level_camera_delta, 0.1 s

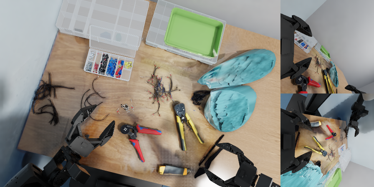R 331 731 -124, -65 65 39, 49 -4 87, 92. L -48 683 37, 63 7 77, 60 59 -54, 92. Camera 843, 10 98 15, 100 -10 0

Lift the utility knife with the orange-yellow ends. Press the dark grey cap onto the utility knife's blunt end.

R487516474498487500500 L506520466504502511500
